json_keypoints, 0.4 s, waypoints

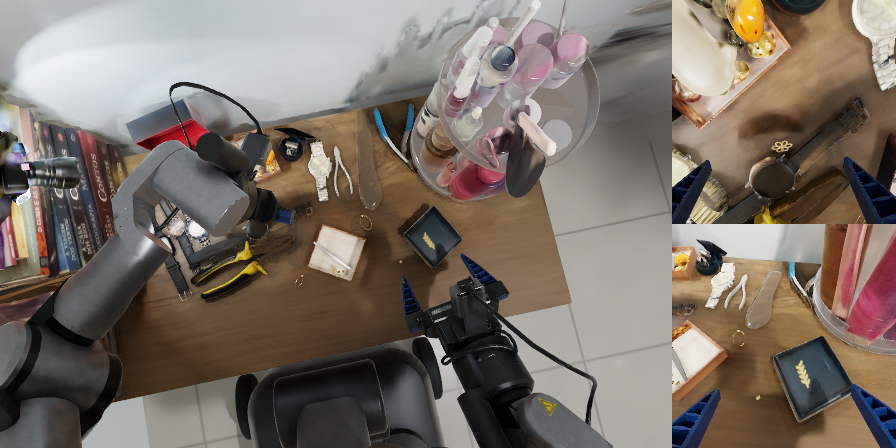R 232 -220 107, 79 11 -60, 15 -99 1, 101. L 408 60 50, 5 -13 -99, -42 -90 9, 101. Camera 261 -54 862, 11 -2 -99, -20 -98 0
{"right": {"points": [137.5, -232.4, 179.8, 223.6, -159.7, 106.6, 241.2, -279.4, 108.3]}, "left": {"points": [401.5, 75.5, 168.7, 382.2, 5.8, 55.5, 433.6, 114.8, 44.3]}}

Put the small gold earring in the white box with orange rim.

{"left": {"points": [415.6, 53.8, 169.5, 391.3, -6.1, 51.7, 421.2, 111.0, 48.0]}}
